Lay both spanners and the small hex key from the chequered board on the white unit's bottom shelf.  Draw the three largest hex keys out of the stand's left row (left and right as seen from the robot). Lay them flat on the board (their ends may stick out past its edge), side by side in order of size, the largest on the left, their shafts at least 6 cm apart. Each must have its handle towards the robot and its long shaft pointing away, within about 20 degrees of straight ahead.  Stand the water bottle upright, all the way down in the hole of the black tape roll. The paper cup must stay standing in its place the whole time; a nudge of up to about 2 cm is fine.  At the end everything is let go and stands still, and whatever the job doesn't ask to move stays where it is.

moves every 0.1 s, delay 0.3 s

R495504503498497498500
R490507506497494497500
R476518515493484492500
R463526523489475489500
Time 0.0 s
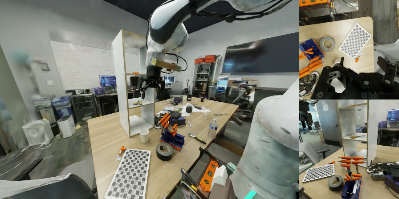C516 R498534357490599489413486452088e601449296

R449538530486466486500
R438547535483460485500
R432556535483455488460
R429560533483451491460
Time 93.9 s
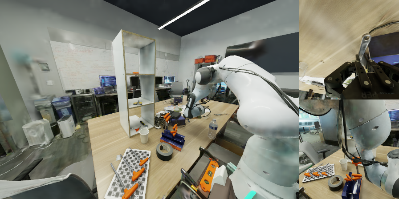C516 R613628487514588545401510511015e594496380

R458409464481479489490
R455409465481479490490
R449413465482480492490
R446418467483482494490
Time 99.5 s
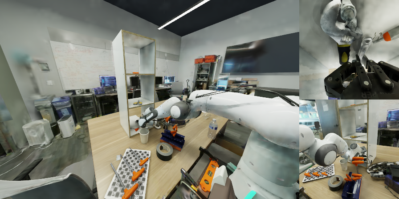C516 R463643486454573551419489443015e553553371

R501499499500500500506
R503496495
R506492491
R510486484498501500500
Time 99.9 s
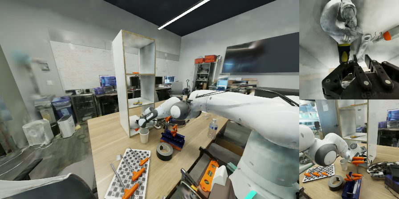C516 R463643486454572551419489443028e553552371

R515481478497502500500
R520478472494505502500
R524477467490509504500
R527479463487514506500
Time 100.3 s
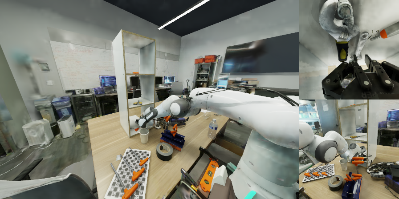C516 R463640485453570553419489442028e552547372

R527480459484518508500
R531477453481523511500
R534473447479526513500
R544461439476529513500
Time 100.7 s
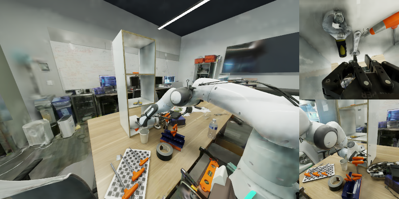C516 R467633480453571553416482449028e552531374

R552452433474530512500
R562442435475525506532
R569435439478519501532
R572434449481509493530
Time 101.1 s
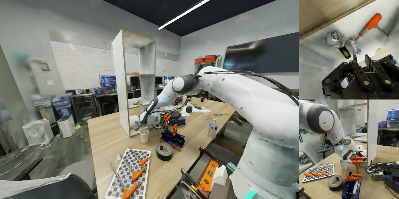C516 R475626469457574552410464477028e554512372

R574436458484501487521
R574437472489491480512
R570438482493483476500
R570442488496475472500
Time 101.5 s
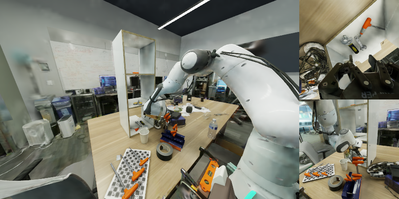C516 R493609458465582546408462498053e560486363

R573446494497470469500
R579456493496471472500
R582464492495474475500
R583474488493478480500
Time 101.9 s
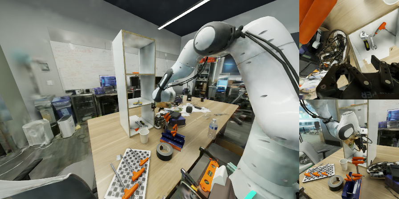C516 R516590457481591538402486483061e567467349

R583481485492482483500
R584487482491486487500
R585491481491490490500
R586495478490493493500
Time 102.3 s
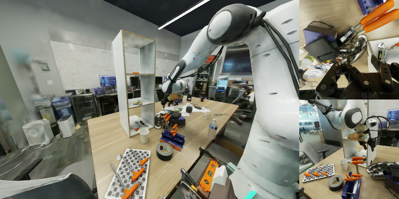C516 R543579457497595531409510460061e577459342

R586498477490495495500
R586501476489497496500
R585504475489499498500
R583506475489502500500
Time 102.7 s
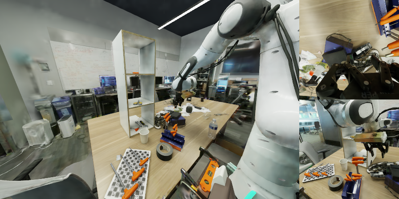C516 R572578452505597523414515452061e586456338

R582509475489504502500
R580510476488505503500
R580512478488506503500
R577513481489506503500
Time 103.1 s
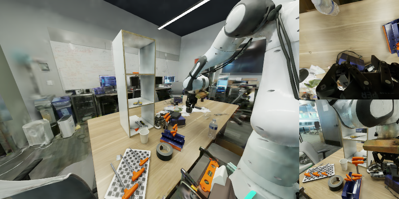C516 R602582445509599512413513452061e593455337

R576515486489506503500
R565514493490505502500
R556512499492504502500
R538509506494502501500
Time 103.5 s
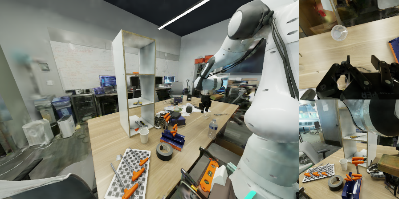C516 R629586434507600500410506458061e598455338

R524507510495501501500
R511503513497500501500
R503501515
R500499515
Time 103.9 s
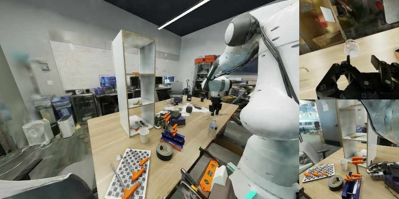C516 R646589428505600492407502463061e601457343

R499498514
R499498514
R499498514
R500499513
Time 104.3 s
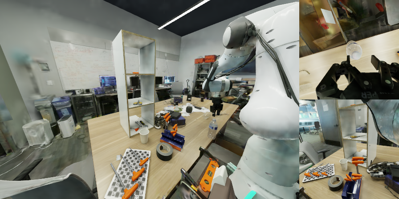C516 R648590428505599491407502463061e601458345

R500500510
R500500506
R500500503
hold
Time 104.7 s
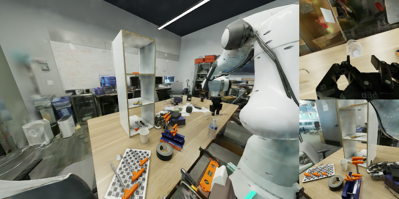C516 R648590430504599490407500463061e601459347

hold
R500499498
R499499498
R498499499
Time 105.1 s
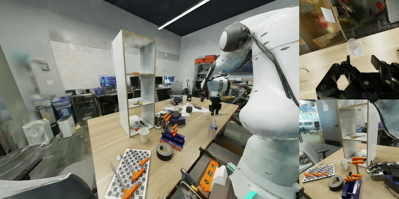C516 R648590432505599490407500462061e600460348

R498499499
R498499499
R499499499
R499499499
R499507497
R500516496
R501528495
R503538495
R506540498
R506538499
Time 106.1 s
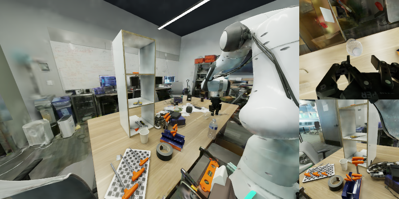C516 R648591431503599489407499463061e601461349

R506529501
R505520503
R505513503
R505508504
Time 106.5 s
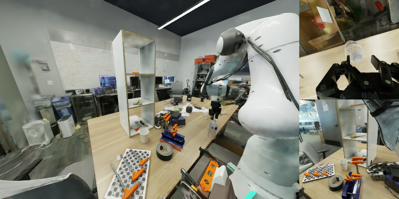C516 R647601429502599488407498463061e601463353

R505505504
R505505504
R505505504502500498460
R505505504502500498460
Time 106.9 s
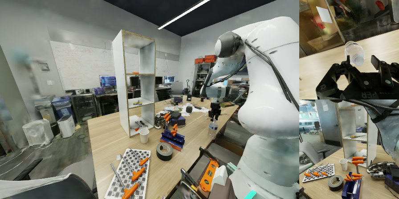C516 R647604429503599488407498463061e601465355

R504505502501500499460
R502504501501500499460
R501503500500500499461
R500501500500500500470
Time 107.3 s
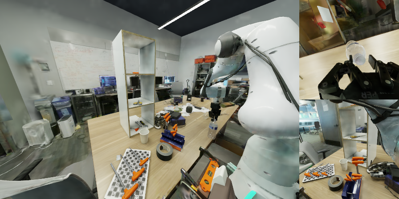C516 R648604430503599489407499463044e601465355

R498501497499500500472
R498502497499500500473
R498502497499500500473
R498501497
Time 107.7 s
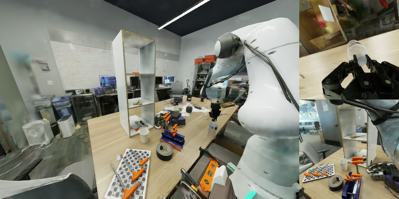C516 R649604430504599490407500463028e601465355

R498501497
R498501497
R498501497
R498501497
R498501497
R498501497
R499501497
R499494497
R499486497
R493469496498497500490
R487452495496495499490
R468445493493489497490
R451443491490484495490
R432449487487481493490
R421456482486479491490
R418464477486483490490
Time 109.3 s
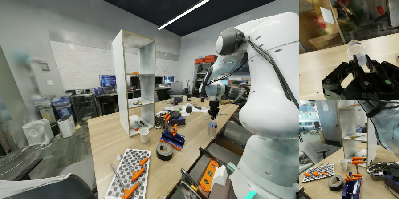C516 R643597429507599484411499454028e599462351

R420469474487486490490
R424473472488492489490
R427474471489495489490
R428476471491499488490
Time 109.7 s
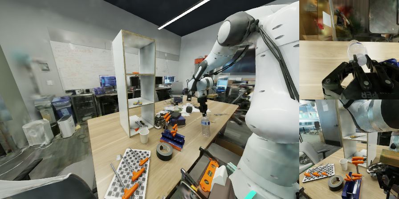C516 R617588424519594471424495435028e592458344

R427477472492502487490
R425478473495504488490
R423480474497505490490
R421484474501505495490
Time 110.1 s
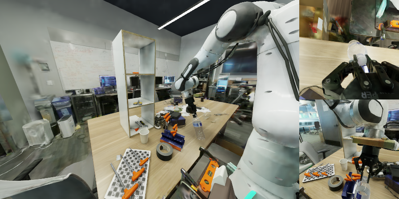C516 R591585412529587461429492430028e585457341

R421487474504504499490
R424488473509503504490
R426488472513501508490
R429488471519499515490
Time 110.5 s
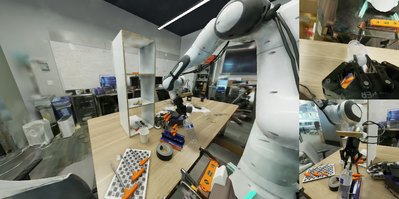C516 R566583401536583458428495431028e579457338

R432488468524497520490
R444492469524497522490
R456497471523497522490
R474503480517499517490
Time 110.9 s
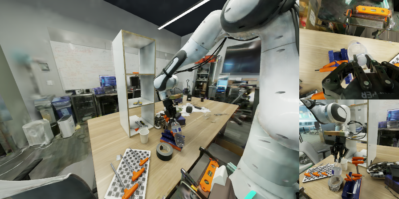C516 R541584393530590468431497427028e578455332

R488509488512501511490
R496507497507502507490
R498504503505503505490
R497497506503503504490
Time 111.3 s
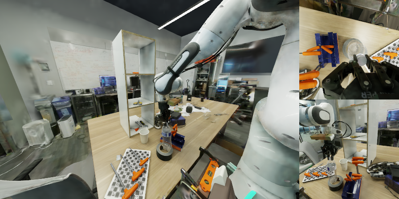C516 R526587384514598488437499423028e583451322

R496493507503503503490
R496492508502503503490
R496491508502503502490
R496492507502503502490
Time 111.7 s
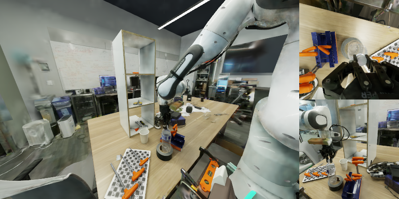C516 R527591382511599491437500422028e584451321

R496491508502503502490
R496492507502503502490
R498492506502502502490
R499494504
R500496502
hold
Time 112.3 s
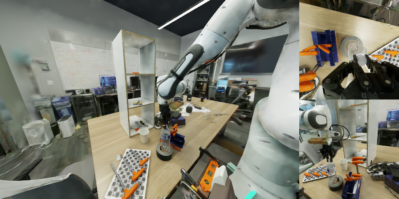C516 R526590383509599492436500423028e585451320

hold
R501502499
R501502499
R501502499
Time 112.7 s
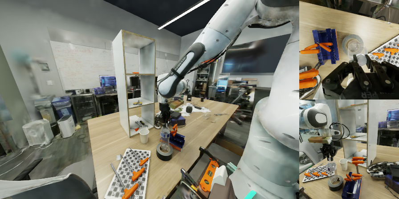C516 R525588384508599493435500424028e586451320

R501502499
R501502499
R501502499
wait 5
R499505500
R499509501
R499515501
R499520501
R499523502
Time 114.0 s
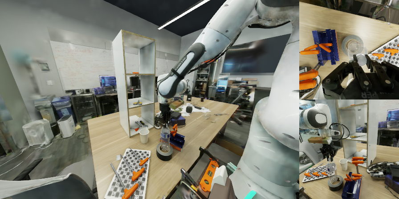C516 R526589383508599493435500424028e585451320

R499524502
R498524502
R498524502
R499524501
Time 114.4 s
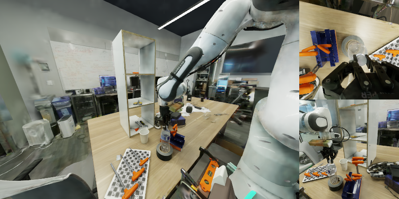C516 R526594383508599493435500424028e583451322

R499523501
R499519501
R499514501
R499509501
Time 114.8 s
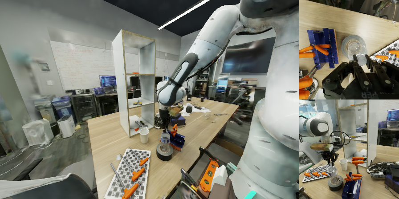C516 R526600384508599493435500424028e579453326

R498505501
R498503501
R498502501
R498502501
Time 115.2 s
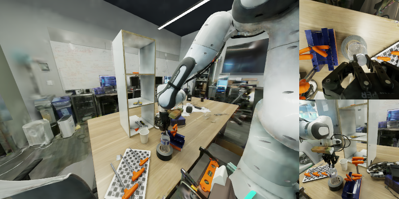C516 R526604384509599493435500424028e577454328

R498502501
R498502501
R498501501
hold
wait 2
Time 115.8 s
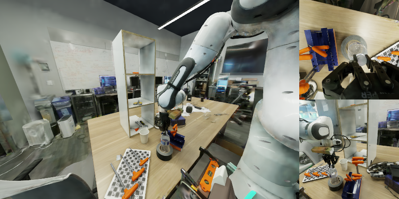C516 R526604384508599493435500424028e577454328

hold
R499500501500500500533
R499500501500500500533
R499500501499500500533
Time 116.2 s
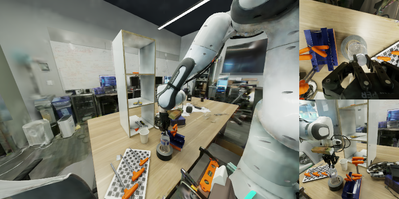C516 R526604384508599493435500424027e576454328

R500500501499500500525
R500493501500500500516
R500485500500500499507
R499465500
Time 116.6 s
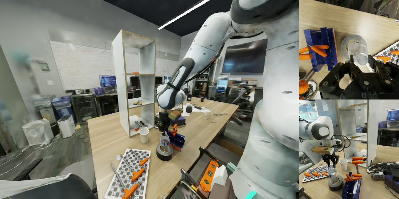C516 R525604384508599493435500424049e576454328

R499447499
R500436499
R502432498
R505445496
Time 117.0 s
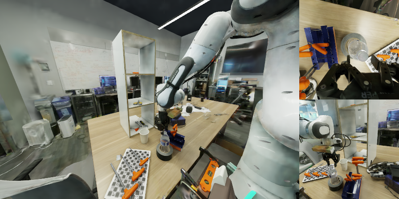C516 R524601385508599493435500424060e577454327

R507459495
R508476494
R508488494
R508493494
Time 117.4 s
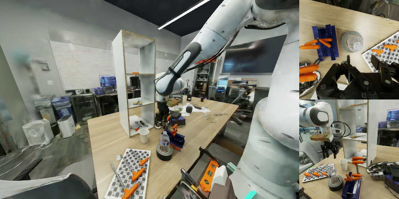C516 R522585387507600493435499424060e584451321

R508495494
R508495495
R508495495
R507494496
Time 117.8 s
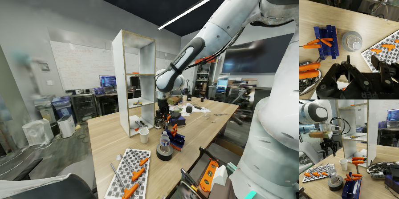C516 R522582386507600494435499424060e587450318

R505495498
R504496499
R503498499
R502500499
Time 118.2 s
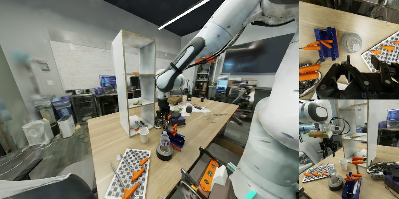C516 R523581385508599492435499424060e587450318

R501502499
R501502499
R501502499
hold
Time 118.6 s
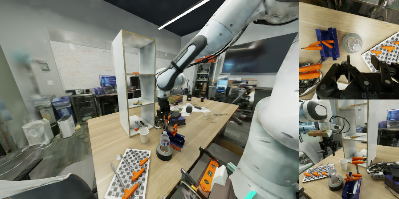C516 R524580385509599493435500424060e588450317

hold
hold
hold
hold
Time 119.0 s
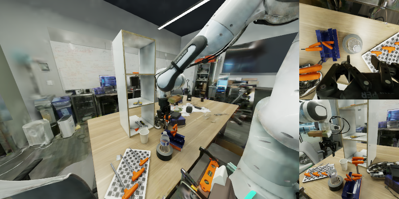C516 R524580385509599493435500424060e588450317

hold
hold
hold
hold
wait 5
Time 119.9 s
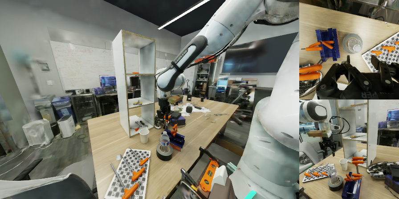C516 R524580385509599493435500424060e588450317

done
